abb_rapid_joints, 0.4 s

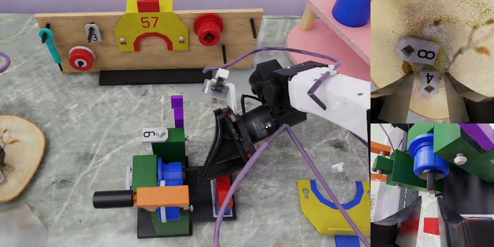R joints 20 118 79 -57 -75 -46, 262 -44 110, -35 90 -26, 67 5 -74, 24. L joints 18 101 59 -34 -6 -20, 304 412 21, 20 18 -96, 64 -77 -1, 46. Camera 5 -10 706, 51 1 -86, 1 -100 -1
T_ROB_R: MoveAbsJ [19.5,118.2,78.8,-56.5,-75.1,-46.2], vmax, fine, tool0;
T_ROB_R: g_MoveTo 23.6;
T_ROB_L: MoveAbsJ [18.0,101.0,59.3,-34.3,-6.2,-20.4], vmax, fine, tool0;
T_ROB_L: g_MoveTo 46.4;

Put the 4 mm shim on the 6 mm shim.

T_ROB_R: g_MoveTo 24.1;
T_ROB_L: MoveAbsJ [17.8,100.8,58.6,-33.7,-6.1,-20.6], vmax, fine, tool0;
T_ROB_L: g_MoveTo 16.3;
